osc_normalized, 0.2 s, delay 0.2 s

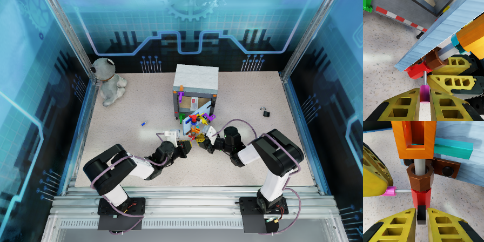R 295 -35 64, 41 85 -33, 90 -44 0, 9. L 269 13 81, 66 -66 -37, -33 -69 65, 9. Camera -151 34 984, 51 1 -86, 0 -100 -1

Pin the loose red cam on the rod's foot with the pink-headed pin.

[0.000, 0.004, 0.000, 0.000, 0.000, 0.000, 1.00, 0.022, -0.012, 0.001, 0.000, 0.000, 0.000, 1.00]
